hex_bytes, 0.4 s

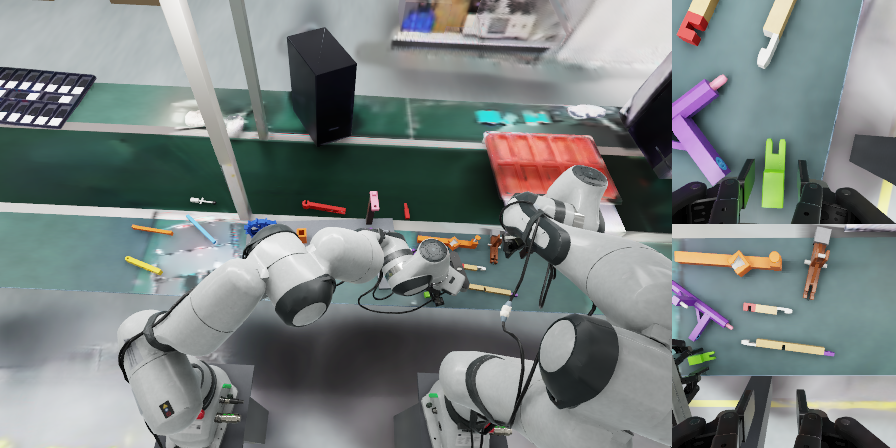R 534 923 482, 0 100 0, 100 0 -4, 39. L 355 1164 457, 26 97 5, 17 0 -98, 40. Camera 1185, 2 85 53, 100 -2 0

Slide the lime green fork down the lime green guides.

8008008008008008009097FC7F8800801808803FFF
